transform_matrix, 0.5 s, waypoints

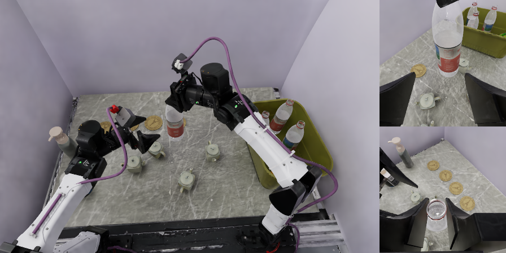R 373 25 409, 54 79 -28, 82 -57 -2, 28. L 318 105 325, 58 -81 -7, -81 -58 -1, 85. Camera -124 -5 955, 57 -4 -82, -6 -100 0
right matrix: 0.169 0.824 0.542 0.373 0.220 -0.567 0.794 0.025 0.961 -0.015 -0.277 0.409; gripper: 0.028
left matrix: 0.028 -0.814 0.580 0.318 -0.064 -0.581 -0.811 0.105 0.998 -0.014 -0.069 0.325; gripper: 0.085

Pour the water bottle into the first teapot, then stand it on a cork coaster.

right matrix: 0.131 0.845 0.519 0.371 0.196 -0.535 0.821 0.036 0.972 -0.005 -0.236 0.417; gripper: 0.022
left matrix: 0.024 -0.829 0.559 0.317 -0.048 -0.560 -0.827 0.100 0.999 -0.007 -0.054 0.325
